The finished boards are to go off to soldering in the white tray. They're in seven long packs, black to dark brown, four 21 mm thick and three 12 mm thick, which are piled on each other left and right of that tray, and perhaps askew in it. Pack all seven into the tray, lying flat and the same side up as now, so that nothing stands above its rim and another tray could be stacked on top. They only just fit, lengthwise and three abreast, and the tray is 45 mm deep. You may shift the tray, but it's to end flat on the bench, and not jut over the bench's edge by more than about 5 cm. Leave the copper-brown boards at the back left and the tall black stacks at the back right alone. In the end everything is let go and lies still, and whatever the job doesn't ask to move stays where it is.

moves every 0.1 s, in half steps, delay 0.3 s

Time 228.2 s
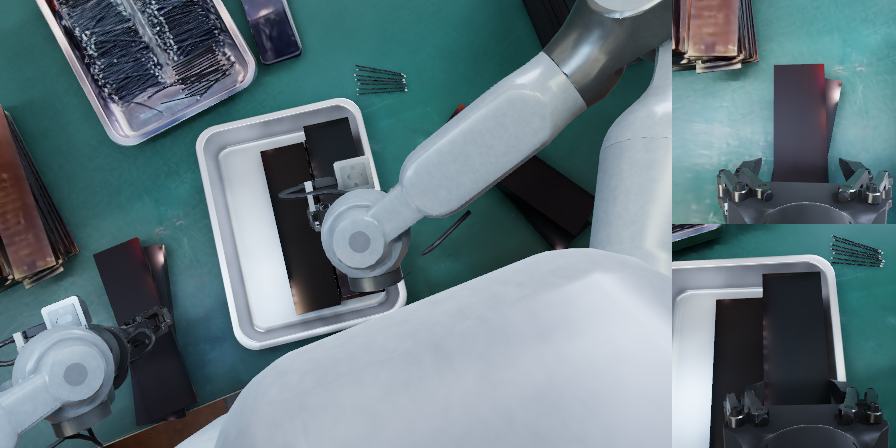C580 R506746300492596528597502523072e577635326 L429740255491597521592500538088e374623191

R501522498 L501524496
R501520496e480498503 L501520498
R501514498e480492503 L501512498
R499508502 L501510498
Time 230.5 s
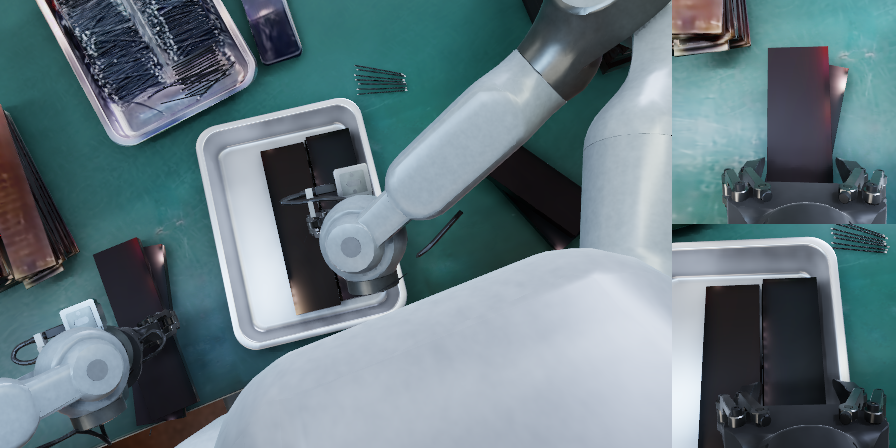C580 R507749299493596528597500524080e573630327 L430752255492597521592499539077e374625202

R629490536501474498514 L501480498498500499487
R629496536501476498514 L501462498500500500487
R630500534500476500510e692474352 L511434510
R625500537499478502500e704526293 L521418518
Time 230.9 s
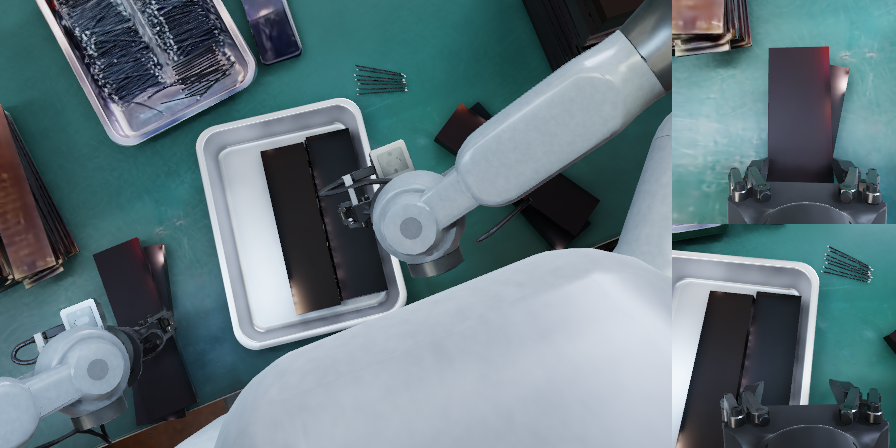C580 R519739303487596526591501541077e595618320 L429751255492598520592500539072e374625201

R622498538501478503500 L551442552503508499490
R610496542502480507500 L575476576503512499490
R639500546503478503500e578494290 L583498581502512501490
R701510543501468492500e551430310 L582506580502510501490
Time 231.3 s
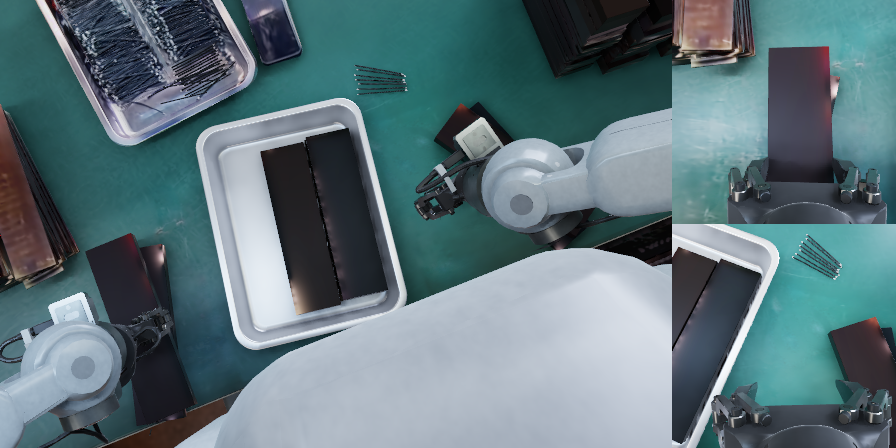C580 R543739308483596522578499563089e630616292 L432740257492598519592500539072e374622199

R734514542500464483500e538412331 L582508580502512501490
R750514537501464475500e526414350 L581508582502512501490
R708510520497478473500e513436398 L579506582502510501490
R630506504496494482500e504462446 L578506579502508501490
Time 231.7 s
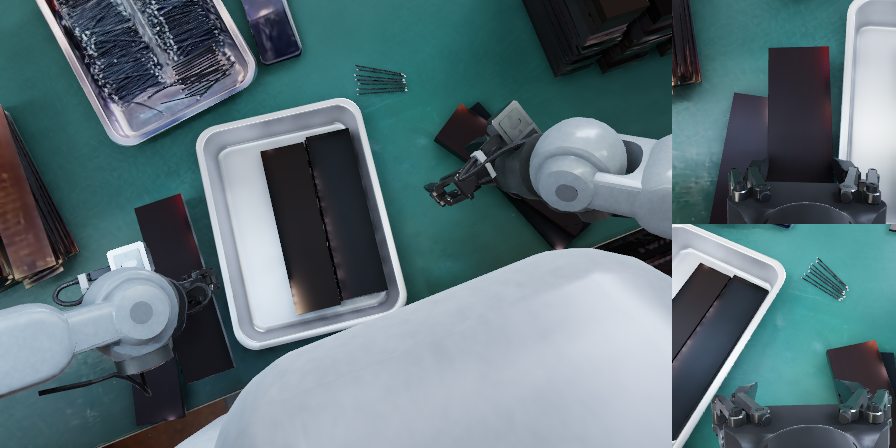C580 R545738314468592521569507572089e644627265 L449739271494598520595499531072e379622230

R546500502500502494500 L565504568502506501490
R504500499 L552504555502506501490e539524550
L525502530e518518521
L510500512
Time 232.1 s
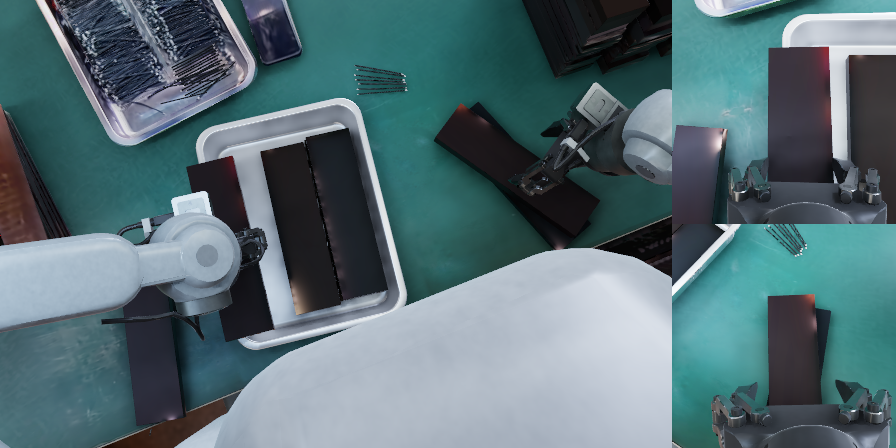C580 R574740318476596517559500580089e647618249 L465740286495598521597500525072e389625252

L501498504
L501498503
hold
hold
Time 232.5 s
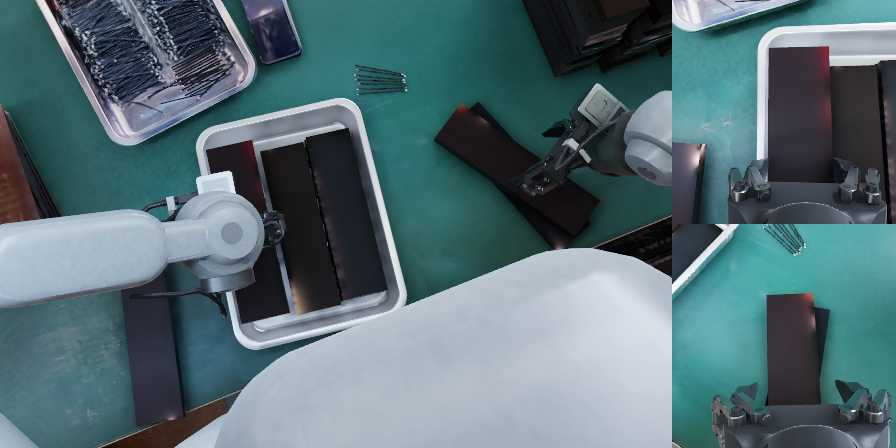C580 R574740318476596517559500580089e647618249 L469741291495598522597500523072e394629257

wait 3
R500518500 L501528503
R498532499 L502550505
R501532496 L499550497
R502534494e502528507 L498532499
R503536497e501534503 L498522499
R499530504 L498518499e510490512
R497522508 L499514497e512486515
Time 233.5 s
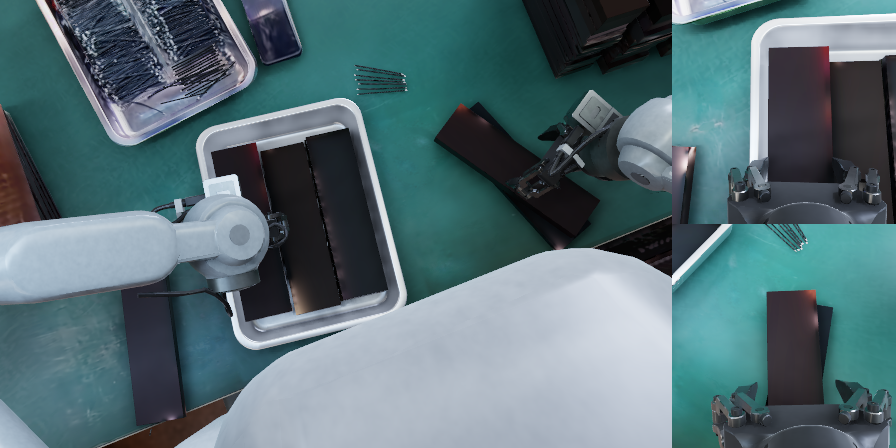C580 R574745317476596517559500581089e647619251 L470748292495597522597500522072e395632259

R501514504 L496508501
R502514501e499516502 L498510499
R501514503e500518500 L502512501
R501512504 L504512499
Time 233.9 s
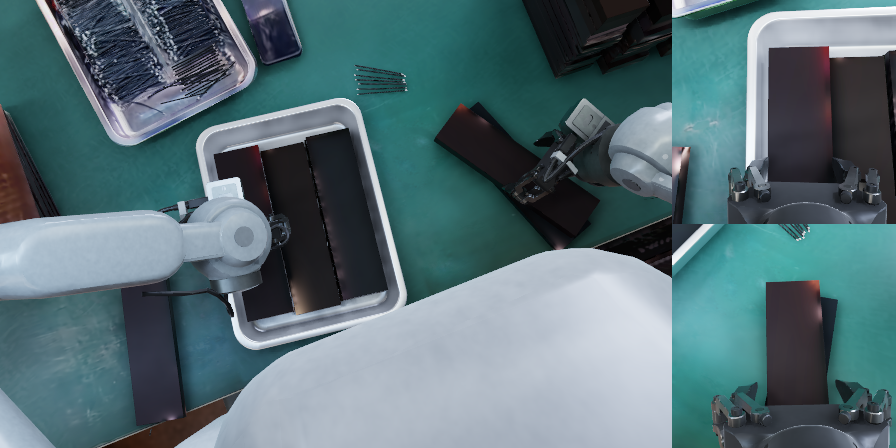C580 R574750317476596517559500581089e647623252 L470751292495597522597500522072e397632261

R502510505 L502512501e512492513
R503510503 L502510501e512488513
R503506503 L504504501
R501502503 L508502501
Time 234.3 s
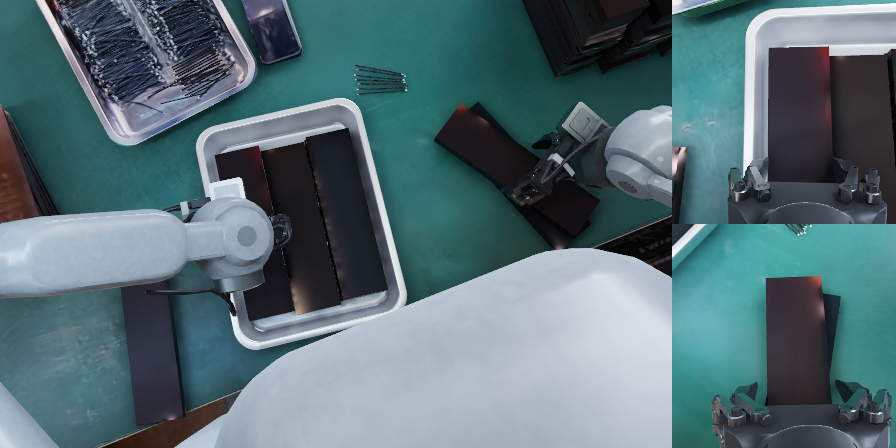C580 R574752317476596517559500581089e647625253 L471753292495597522597500523072e398633262

L508502501
L508502501
L508500501
L508500501
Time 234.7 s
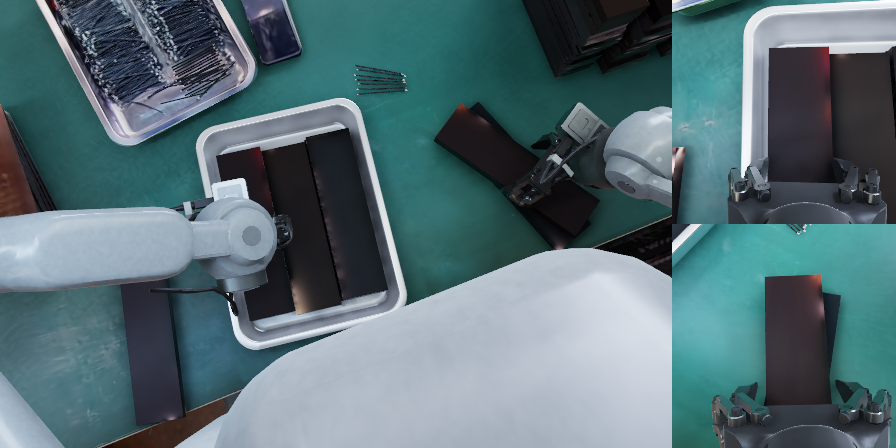C580 R574753317476596517559500581089e647625254 L471754292494597522597501522072e400632264

L508500501
L508500501
L508500501
L508500501
L508500501
L508500501
L508500501
L508500501
L508500501
L510500502
L512500502499500496490
L514500503
L516500504
L516500504
L514500503
L514500503
L514500503
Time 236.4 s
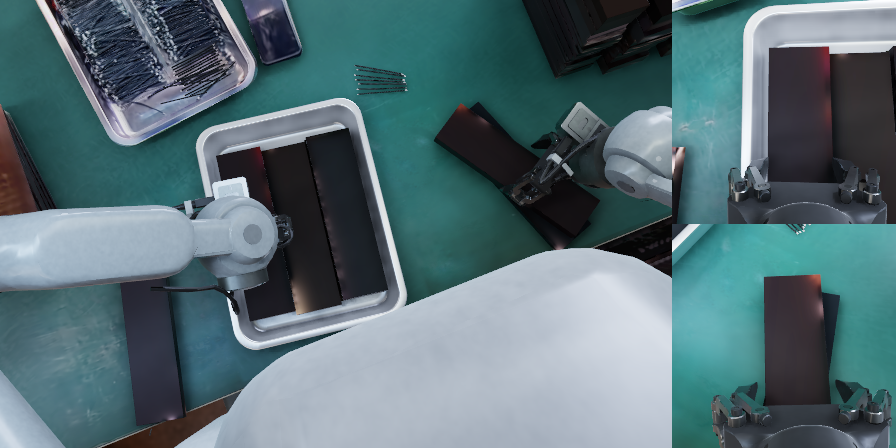C580 R574753317476596517559500580089e647626254 L471754292494598521597501523072e400632264

L514500503
L516500504
L516500504
L514500503
L514500503
L514500503
L514500503
L514500503
L514500503
R502506501 L510500502
R502512501 L506500500
R501510498498500499491 L506500500501500496514
R499504496498500499491 L504500501501500498506
R499500497500500500471 L504480499
R499500497500500500476 L501458498
R499500497499500502484 L491426490
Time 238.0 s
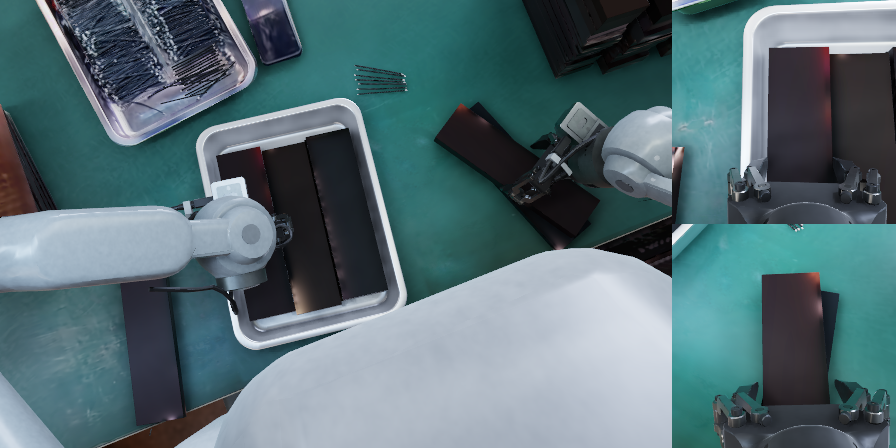C580 R574755318476596517560500580085e646626255 L471754292495598522597500523076e400631263

R499500497500500500487 L481408482
R499480497500500500487 L455438454
R499460497500500500487 L430474428501504498500e427482401
R490428505 L415502406496504499511e424494381
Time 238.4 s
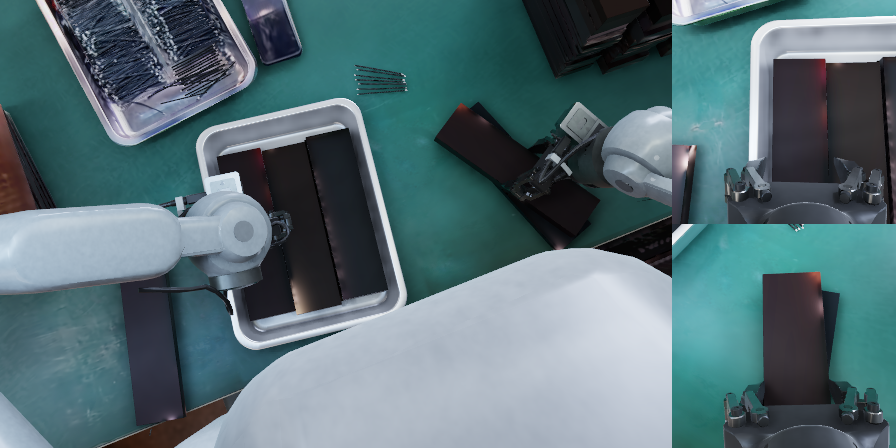C580 R574755318476596517560500580072e646625255 L470744291495598521597500523078e396626260

R483406505502504501490 L419506405496502499511
R444432490502512501490 L419508407498502499509
R415472471501518498490 L417508406
R384494456496518501490 L419510407496502499500
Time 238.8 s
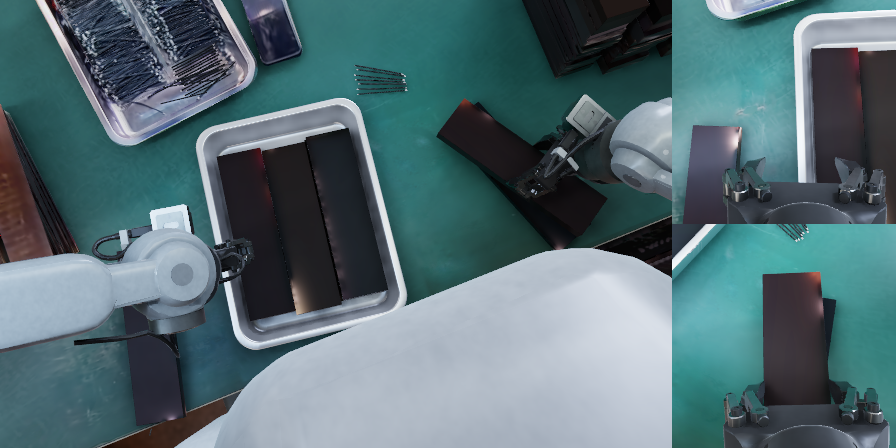C580 R573745318477596517561501580072e647624251 L456738279496597523598499521083e384620240

R374500461496516501490 L422508410
R371504464497516503490 L434508423
R369504461499516504490 L450506437
R371504462499518502490 L475504468
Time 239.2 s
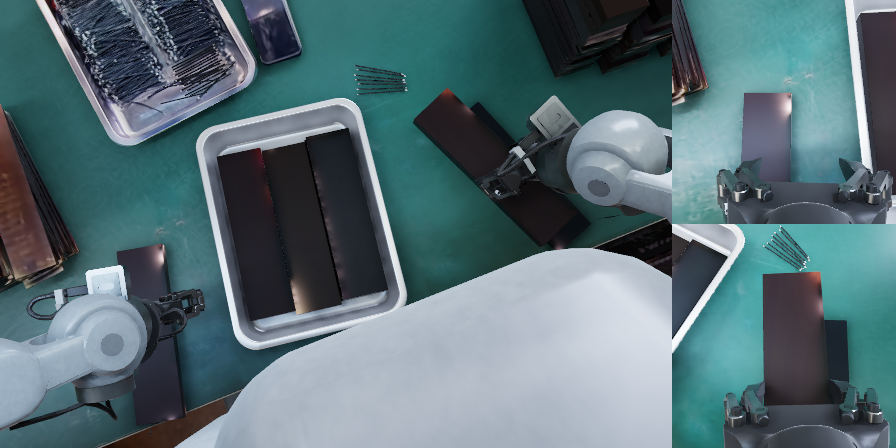C580 R559739314481596522573499568072e644622262 L438739262497597523598499518088e375618211

R368504459499516502490e367530686 L496502488
R366504458499514504490e334512683
R374498472502512501490 L504502495
R373500475502516501490 L503500497
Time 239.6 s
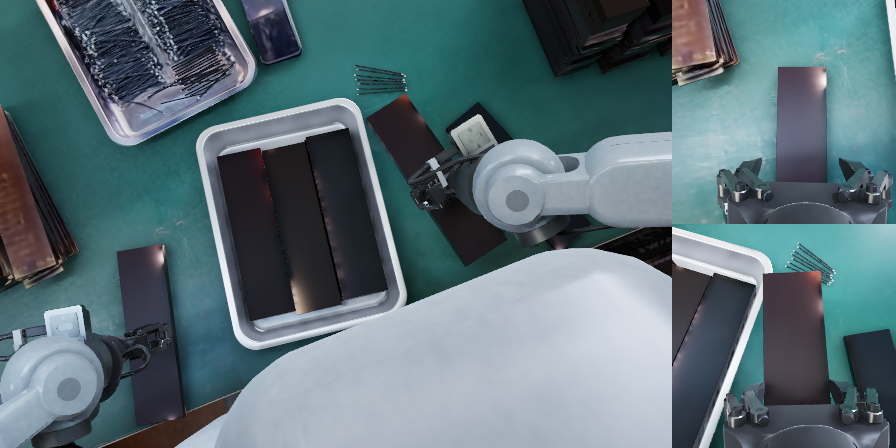C580 R536740308485596524585500553072e630632291 L430740253497598522598499519088e375621185

R370504466500516500490e296514599 L504500495
R371506462499516502490e294500577 L503500497
R373500474504516501490
R390500475502514501490
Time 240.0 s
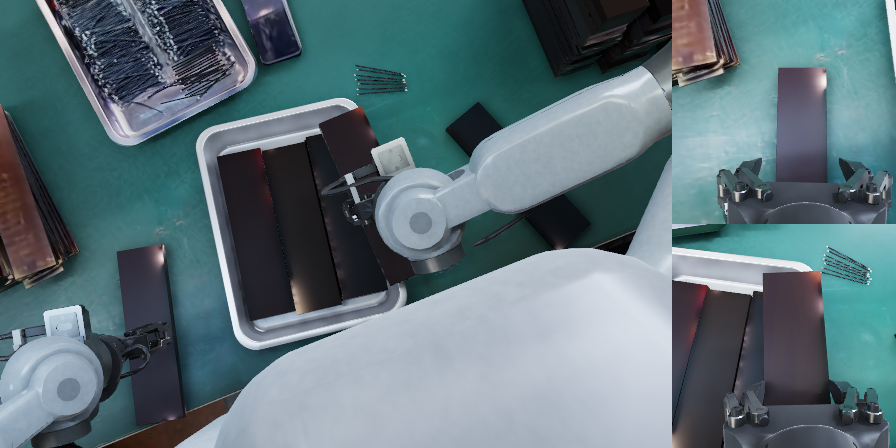C580 R514741302489596526593500538072e598637318 L430740253497598522598499519088e375621185

R401502473499512502490e362492510
R445502482499506502490e415478506
R472496501
R495498502
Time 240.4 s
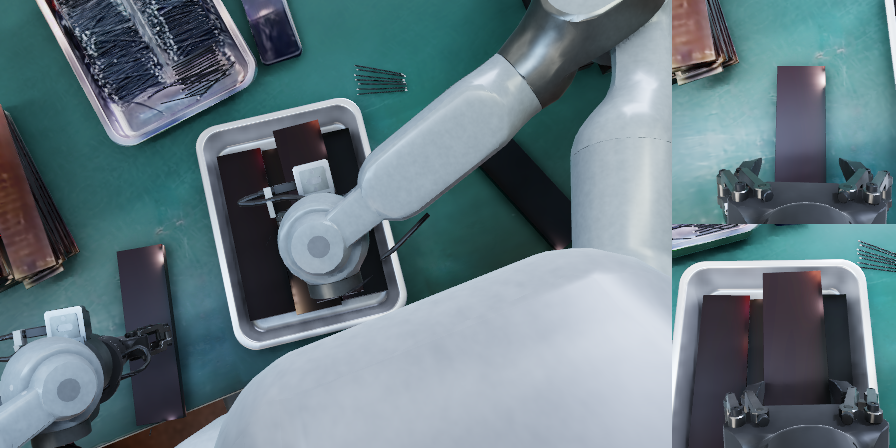C580 R494742297493596527597500525072e566639327 L430740253497598522598499519088e375621185

R497498503
R497498503
hold
hold
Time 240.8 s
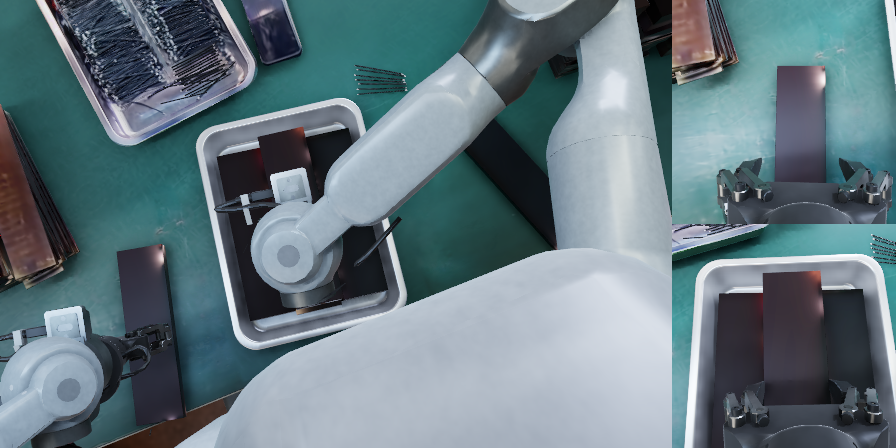C580 R489742295493596528597500524072e557636328 L430740253497598522598499519088e375621186

R497516501 L500522500500502500500
R496530499 L503542499
R501526496e477488500 L497534497
R502520494e474482501 L497528497
R499514502 L499528502
R500518500 L498530499499502502500
R501516498 L498526499
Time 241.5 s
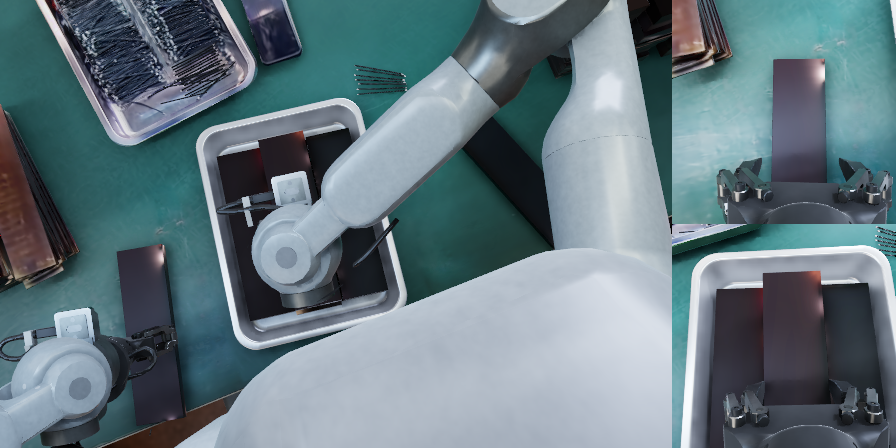C580 R488746295492596527597501523072e555637328 L431746252498598522598498518088e374621193

R501514496 L498520499
R501510496 L497514501
R501508496 L497510503
R501508498e492498499 L497510501
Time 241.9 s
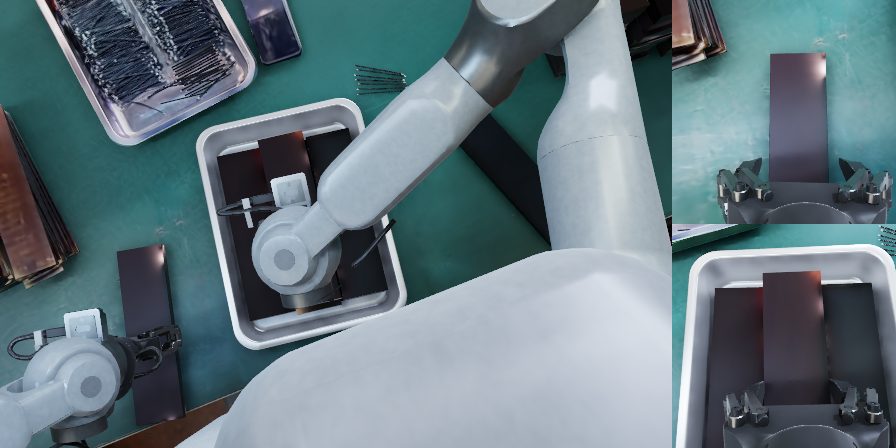C580 R488749296492596528597501524072e553636328 L431751252497598521598499517088e374621200

R499510497e490498498 L497512501
R500508500 L497512501
R500508500 L497512503
R501506498 L497508501
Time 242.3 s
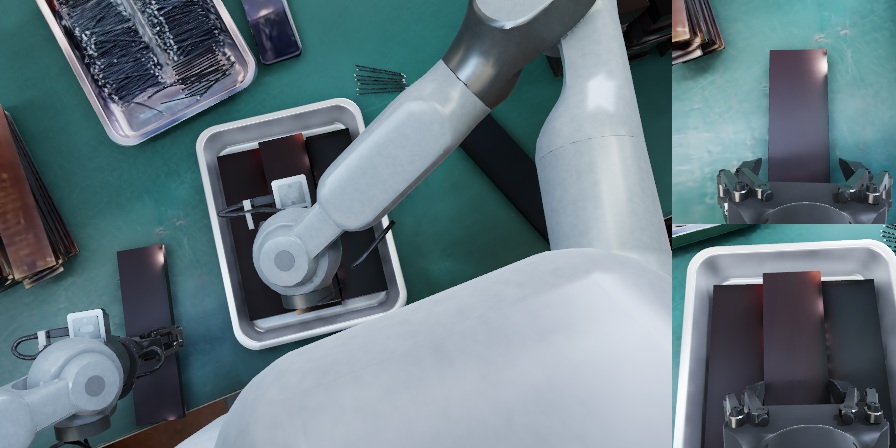C580 R488750295492596528597501524072e553637328 L431753252497598521598499517088e374622202

R501504496 L497504501
R501502496
R501502496
R501502496
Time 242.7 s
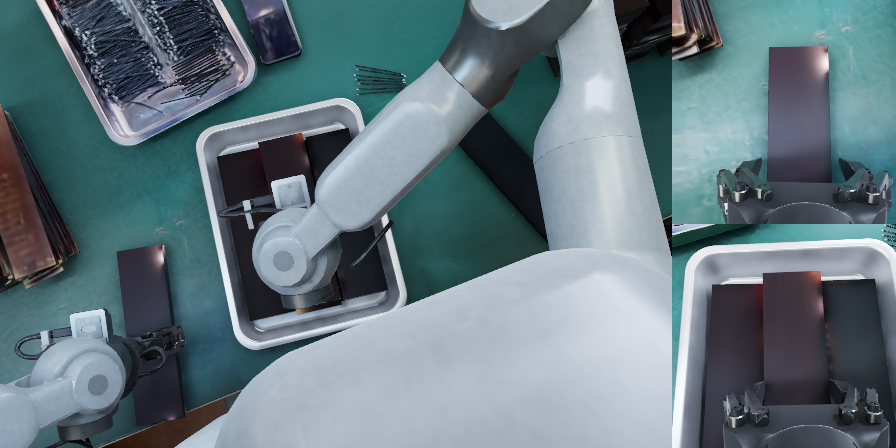C580 R488751296492596528597501524072e552636328 L431755252497598521598499517088e374623204

R501502496
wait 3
R500500500500500500514 L499506502
L499512502
R500480500 L500508500500500500491
R500462500500500500494 L501502498500500500491
R514436507502498501491 L500500500500500500471
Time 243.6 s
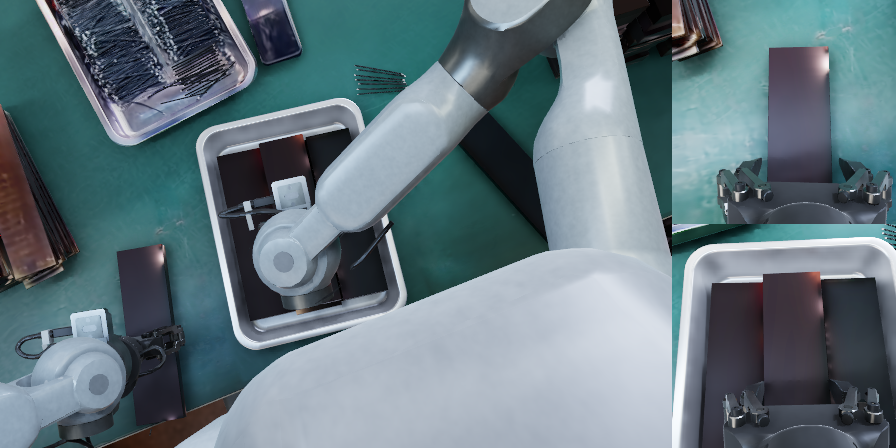C580 R488751296493596528597501524077e552636328 L431756253497598522598499517088e374623205

R534424512502496501493 L501500498500500500476
R568446523499490502500 L501500498500500500484
R595476530499486502500 L501500498500500500487
R621498535501490498514 L501478498500500500487
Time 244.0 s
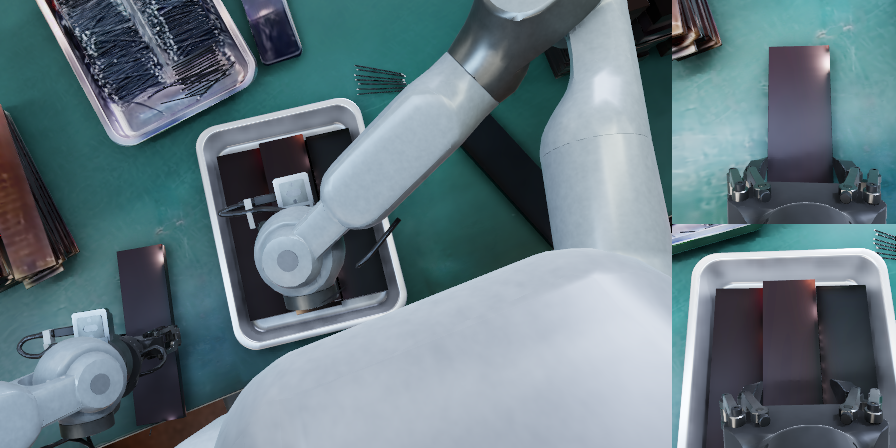C580 R490743295493596528597500525077e556632328 L431757253497598522598499517073e374624205

R622502533501490498514 L500456500500500500487
R620502533501488498510 L505420504
R623502531501490498500 L508398507
R623502531500492500500 L545422542
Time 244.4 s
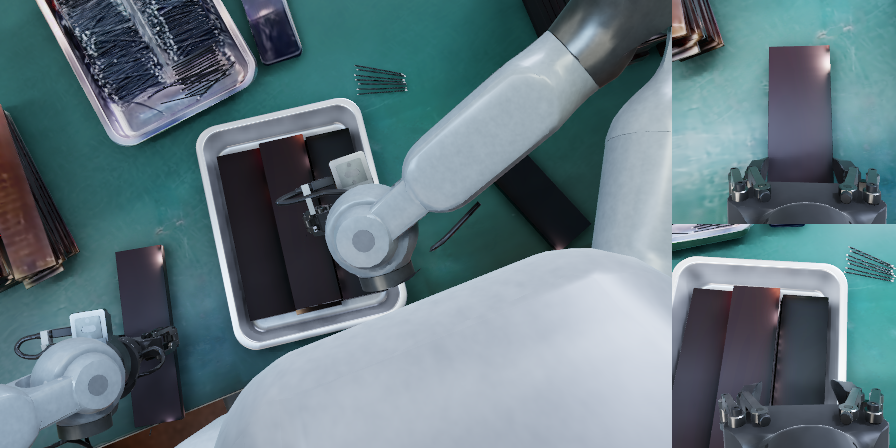C580 R507739300488596527593501536083e579623326 L430754252497598521599500517072e374623203

R621504531500492500500e664466387 L572458573503498499490
R621502531500492500500e666488353 L584486586502500501490
R618500532500492500500 L584502586
R611500534499496502500 L585508588502500501490
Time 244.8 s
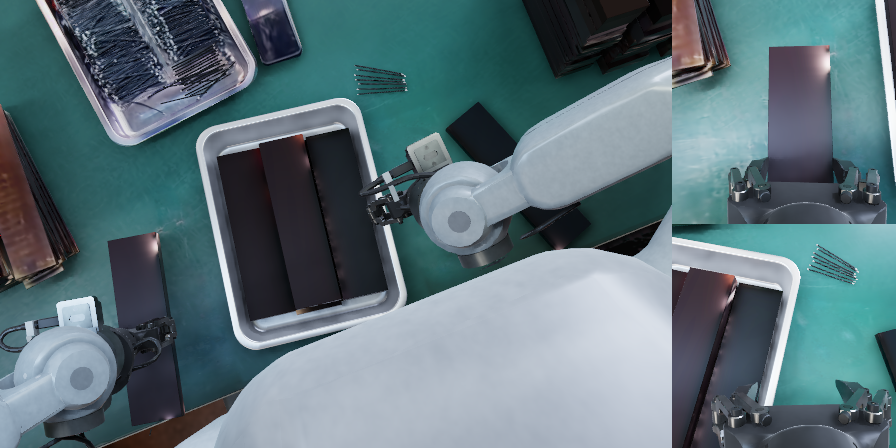C580 R529740305485596526588501548089e610618311 L435739257497598521598499519072e375618200

R600502536499498508500 L584508590502498501490
R622504538502496507500e568526282 L583508589502496501490e555538618
R675512533499494496500e540436336 L581508589e558540599
R685514524498490489500e522412374 L568506576
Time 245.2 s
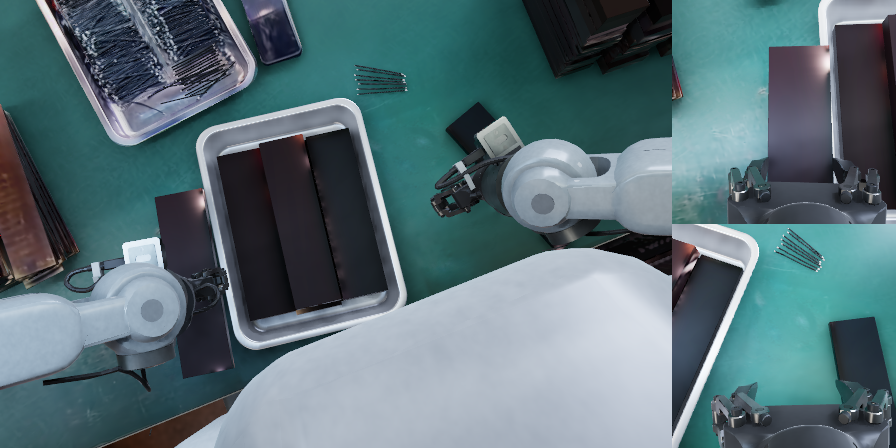C580 R547740310483596523581500559089e639625277 L453739273496598521598499520072e381619236

R684512522498488487500e513414398 L553504564501498498490
R636510511498496487500e504442436 L526502535
R570508500497504490500 L505500515
R510502497
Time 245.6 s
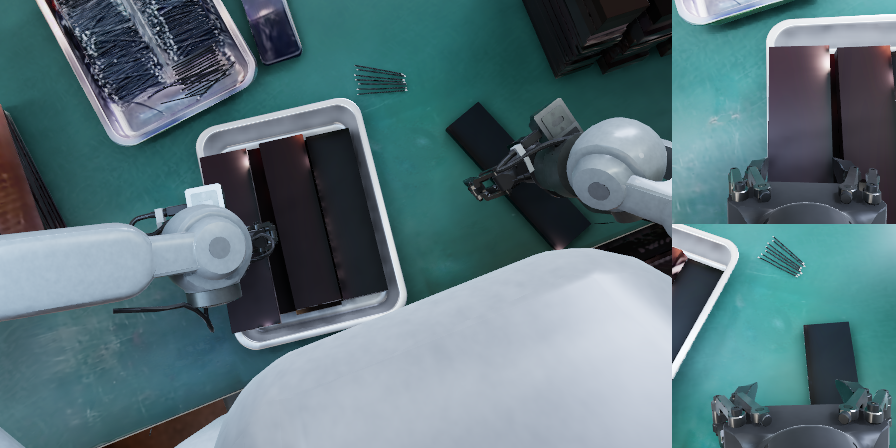C580 R563740316476594523576503564089e647627253 L468741288496598521598499522072e392625255

R504500501
R504500501
hold
hold
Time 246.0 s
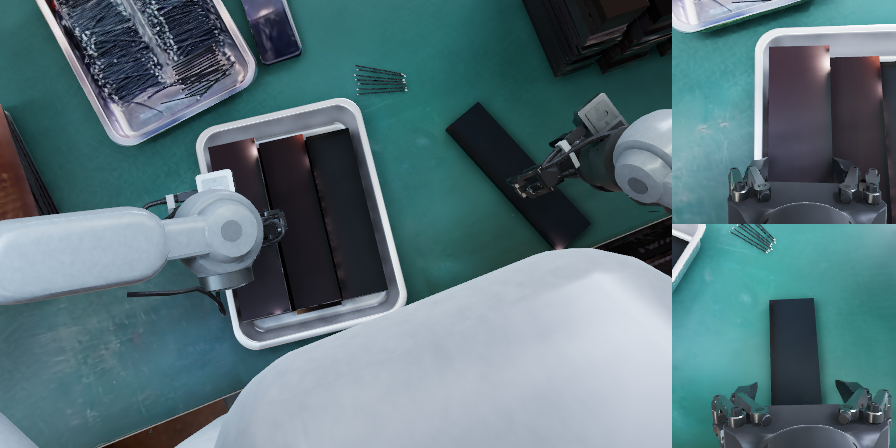C580 R575741316480596522576501565089e647620246 L470741292496598522597499522072e394627258

hold
R502524501 L500522500
R503548499 L499542502
R503540492 L501536498
R501536492e501526509 L501520498
R499536497e500530506 L502512501
R496536501 L501514498
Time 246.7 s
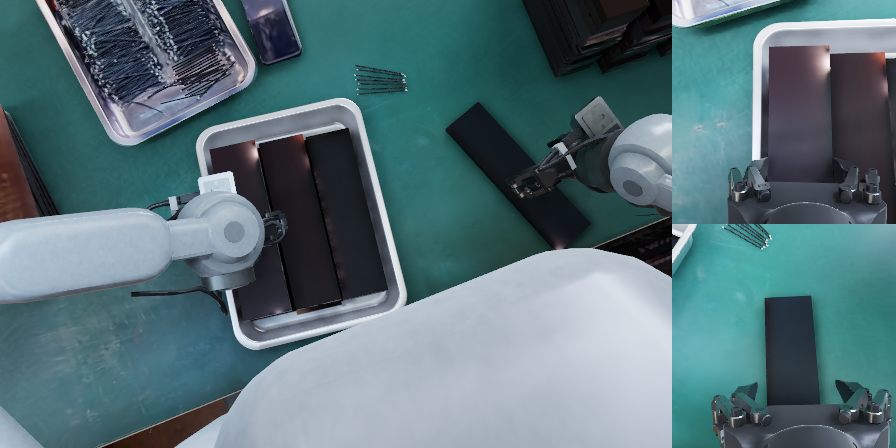C580 R576746317481595523577500564089e647621249 L470745292496598521597499523072e395629259

R495528502 L500512500
R498524499 L500510500
R498514499 L502506501e510492512
R499512497e500510500 L503506499e510492512
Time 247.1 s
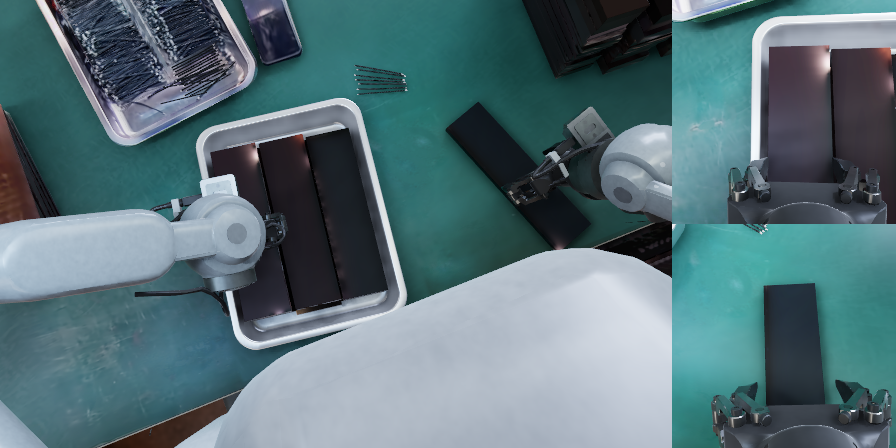C580 R576753316481596522577500564089e647624252 L470748292496598521597499523072e395631259

R499512497e500512500
R499512502 L500504500
R499510504 L502504501
R497510501 L500506500
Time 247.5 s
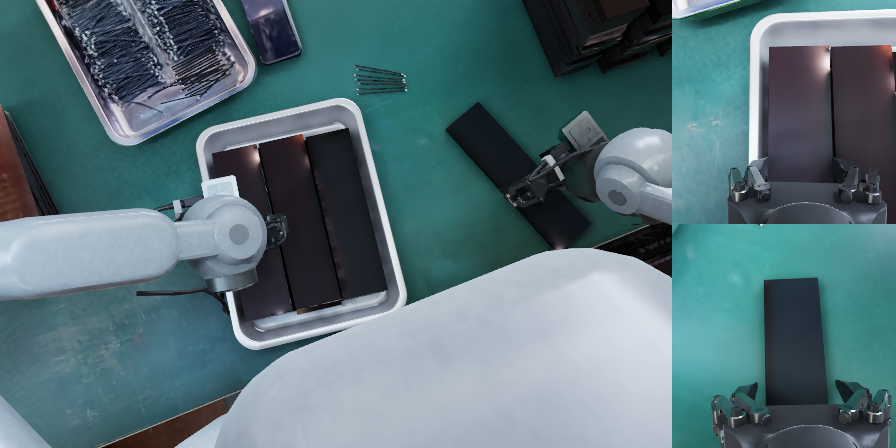C580 R576756316481596522576500565089e646625254 L470749292496598521597499523072e396630260

R498508499 L500504500
R498504499 L500504500
L500506500
L500506500e507498509
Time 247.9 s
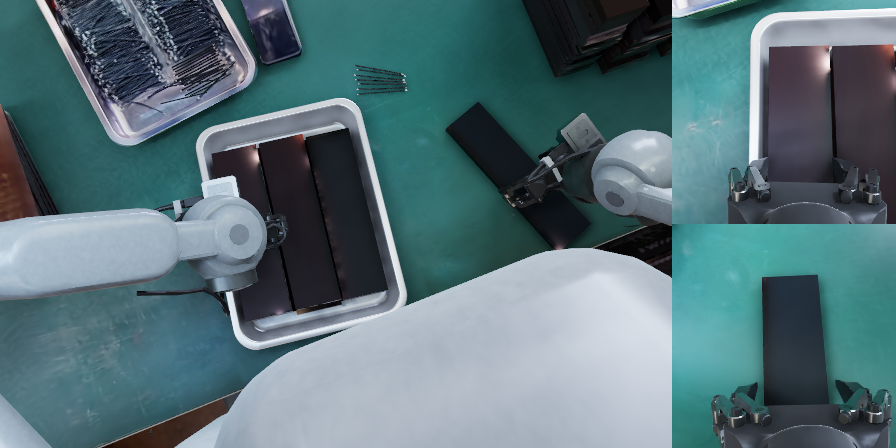C580 R576758316481596522576500564089e646626256 L470750292496598521597499523072e397630260

L501504498e507496509
hold
hold
hold
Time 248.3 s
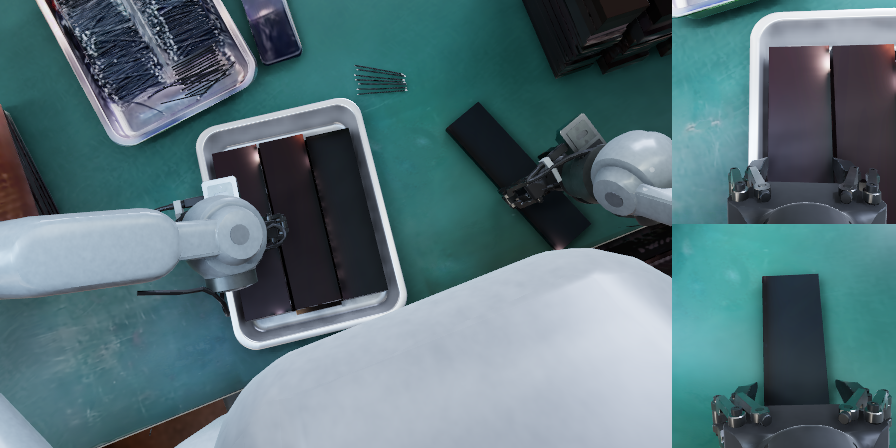C580 R576758316481596522576500565089e646626256 L470750292496598522597499523072e397630261

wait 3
R500506500 L501504498
R500512500 L501506498
R500510500500498500491 L501506498
R501504498500498500491 L501506498
R501500498500500500471 L499502497499498502514
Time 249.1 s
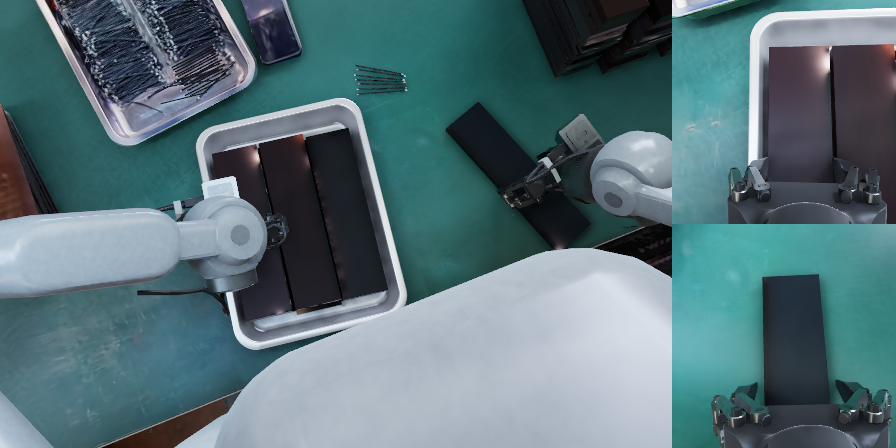C580 R576759316481596522576500564089e646626257 L470750292496598522597499523072e397630261

R501500496498500499476 L499500497
R501502496498500499484 L499482497
R501502498500500500487 L500464500500500500493
R501480498500500500487 L490438498501500498491
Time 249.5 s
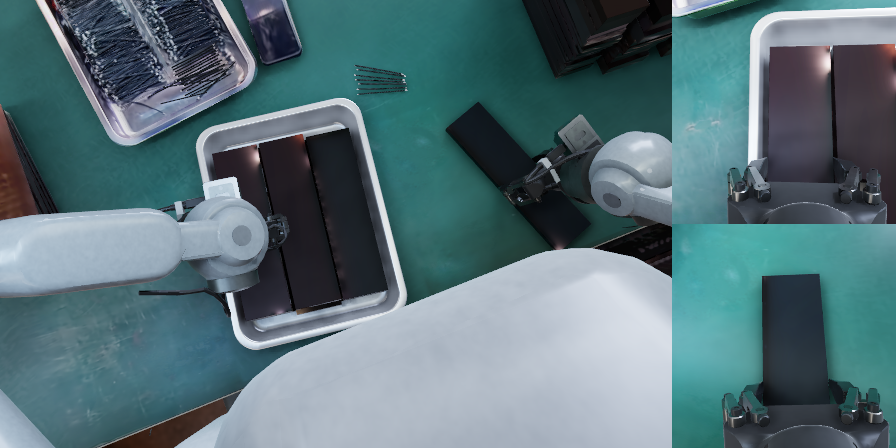C580 R576760316481596522576500565073e646626258 L470751292496598522597499523077e397629261

R501460498500500500487 L481420495501502498493
R496424505 L448430490
R495402509 L423448483e435472402
R464406506503508503490 L411468476500498500514e434484389
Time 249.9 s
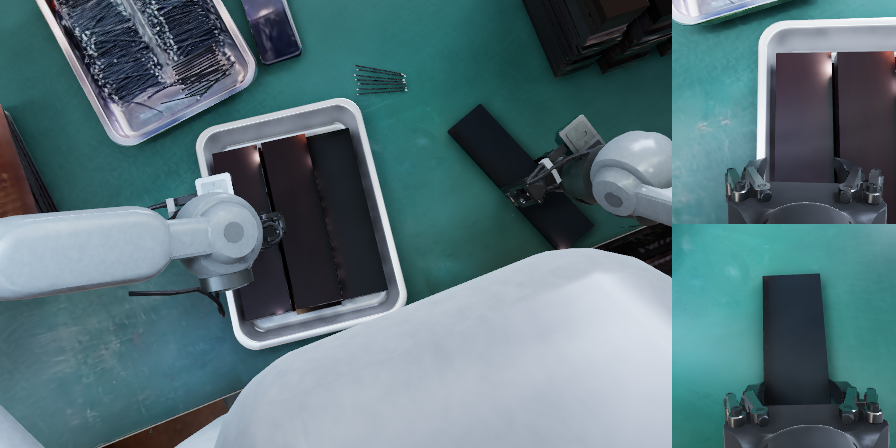C580 R576758315481596521576500565072e646626255 L468743291496598521597499523076e394625258

R438424490502512501490 L415474476500498500514
R403462474500512500490 L432480482500500500510
R386490469499514502490 L448486485
R374504465499514502490 L475492493
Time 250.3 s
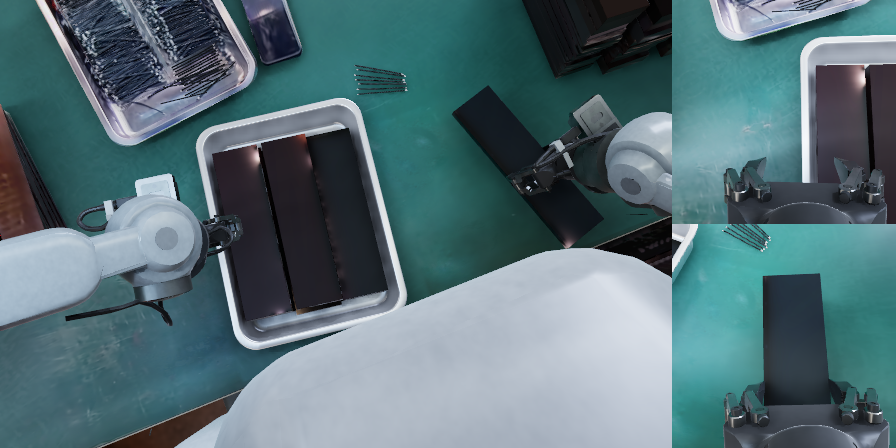C580 R573742316482596523579500561072e647623249 L452733288496598521597499523082e383618241

R371504468499512502490e439536674 L492496497
R369504463497510501490
R372504466499512502490
R368504465499510502490e337498698
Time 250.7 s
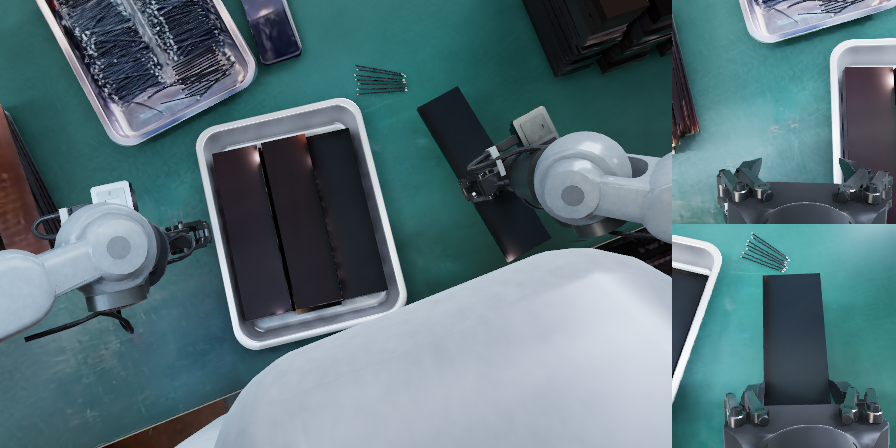C580 R554740312486596526588500547072e641626271 L444731285495598521597499523088e379616229

R369506463499510502490e306486683
R379498482505506498490
R376500479502510501490
R391502473499510502490e333500569
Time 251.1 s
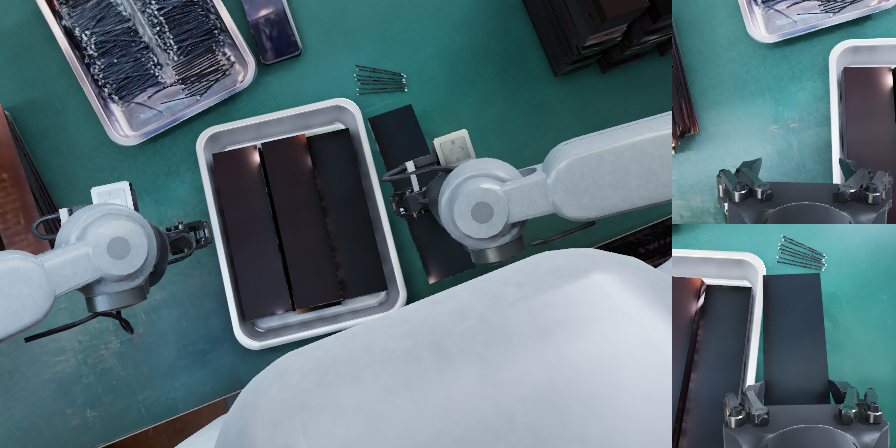C580 R532741305489596526594502533072e618632305 L444731285496598521597499523088e379616229

R409504476499508502490e350482550
R448498492
R475496499
R496498501
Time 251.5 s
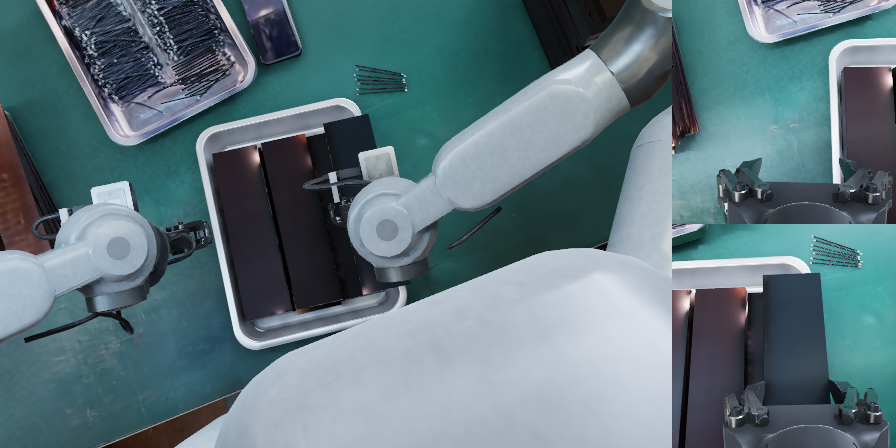C580 R512742301493596527597501522072e587632324 L444731285496598521597499523088e379616229

hold
hold
hold
R498510499
